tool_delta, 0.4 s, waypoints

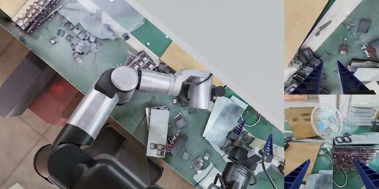R 415 988 -116, 51 25 82, 85 -2 -52, 103. L 153 1171 18, -10 100 -1, 8 -1 -100, 34. Camera 1228, 0 100 1, 100 0 0

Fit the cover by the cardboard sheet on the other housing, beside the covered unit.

L567583508500520509499
